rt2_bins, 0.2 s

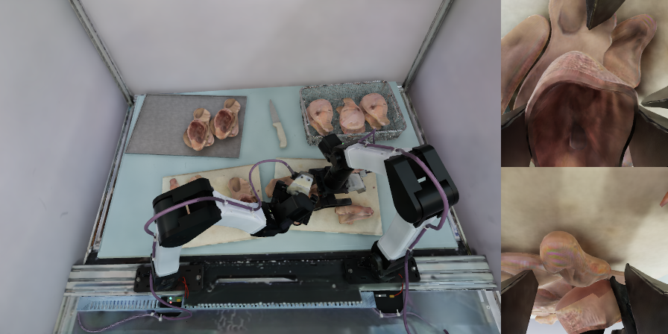R 240 -144 23, -4 19 -98, -99 -14 1, 83. L 220 -83 28, 73 -38 -56, -48 -88 -3, 76. Camera -200 16 931, 53 4 -85, -2 -100 -6

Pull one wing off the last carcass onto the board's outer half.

0 128 128 128 128 128 127 0 128 128 128 128 127 128 90
